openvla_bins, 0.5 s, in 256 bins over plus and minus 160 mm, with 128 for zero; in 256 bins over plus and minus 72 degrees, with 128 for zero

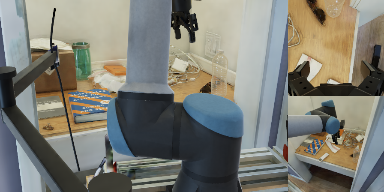R 152 -211 1253, 17 90 41, 47 29 -84, 85. Camera 501, 0 -93 -36

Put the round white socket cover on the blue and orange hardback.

160 127 223 132 150 130 255
